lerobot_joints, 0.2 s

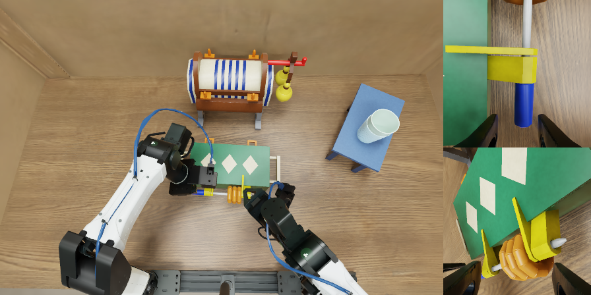R joints 37 58 32 -18 1 80, 245 -68 147, 58 42 -70, -44 -56 -70, 52. L joints -17 102 81 -72 18 74, 279 104 130, -17 -28 -95, -99 4 16, 30. Camera 148 -5 869, 33 3 -94, 0 -100 -3
{"right_j1.pos": 37.1, "right_j2.pos": 58.0, "right_j3.pos": 32.0, "right_j4.pos": -18.4, "right_j5.pos": 0.9, "right_j6.pos": 80.2, "right_grip.pos": 56, "left_j1.pos": -17.1, "left_j2.pos": 101.7, "left_j3.pos": 80.6, "left_j4.pos": -71.6, "left_j5.pos": 18.1, "left_j6.pos": 73.7, "left_grip.pos": 32}

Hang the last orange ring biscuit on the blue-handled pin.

{"right_j1.pos": 31.2, "right_j2.pos": 62.9, "right_j3.pos": 39.0, "right_j4.pos": -24.9, "right_j5.pos": -2.6, "right_j6.pos": 64.8, "right_grip.pos": 54, "left_j1.pos": -14.6, "left_j2.pos": 97.4, "left_j3.pos": 78.4, "left_j4.pos": -70.5, "left_j5.pos": 18.2, "left_j6.pos": 67.1, "left_grip.pos": 33}
